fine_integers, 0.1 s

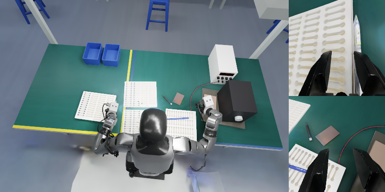R 301 -281 171, 73 36 -58, 43 -90 0, 36. L 263 289 34, 70 24 -67, -3 -93 -37, 33. Camera -188 42 1165, 46 2 -89, 9 -100 2
30110,-28077,17149,-25525,-5809,-13202,3565,26311,28936,3431,-25842,2460,-10502,3302

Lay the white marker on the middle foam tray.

30112,-28070,17148,-25515,-5813,-13198,3622,26406,28964,2165,-26055,2615,-10212,3330
